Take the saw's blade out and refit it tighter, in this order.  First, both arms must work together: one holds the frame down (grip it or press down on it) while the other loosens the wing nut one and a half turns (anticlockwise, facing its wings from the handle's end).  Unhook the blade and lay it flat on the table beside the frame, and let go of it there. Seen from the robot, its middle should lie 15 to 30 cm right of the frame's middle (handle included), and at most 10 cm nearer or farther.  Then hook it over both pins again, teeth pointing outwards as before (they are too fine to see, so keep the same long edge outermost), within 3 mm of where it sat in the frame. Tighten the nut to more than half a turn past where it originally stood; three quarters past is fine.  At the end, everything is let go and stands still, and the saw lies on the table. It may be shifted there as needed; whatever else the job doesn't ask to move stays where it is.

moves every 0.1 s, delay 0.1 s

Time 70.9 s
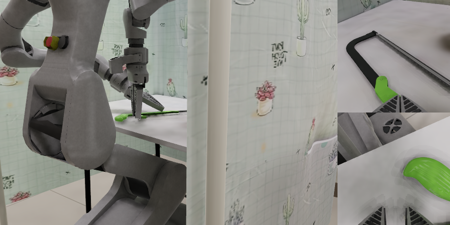C512 R470566541499600501463499593025e540454509 L495568579582552476471501404000e358497551

R504497505 L499502500
R502498512 L499502500
R499499512 L499502500
R497499509 L499502500
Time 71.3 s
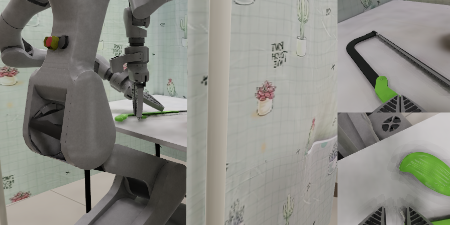C512 R471565543500600500466500594025e540453510 L495568579582552476471501404000e358497551

R497500508 L499502500
R497500507 L499502500
R498500506 L499502500
R498500505 L499502500
